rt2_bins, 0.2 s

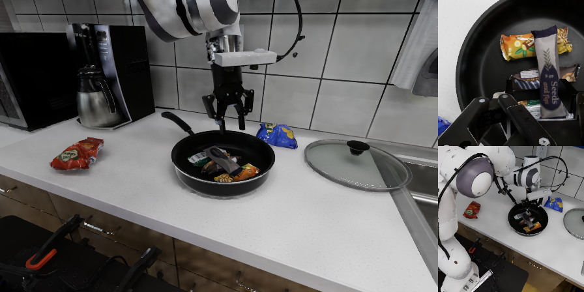R 516 -177 122, -17 -21 -96, -73 68 -2, 54. Camera 15 -318 347, 83 30 -47, 34 -94 2

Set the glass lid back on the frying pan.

0 143 93 129 137 118 93 85
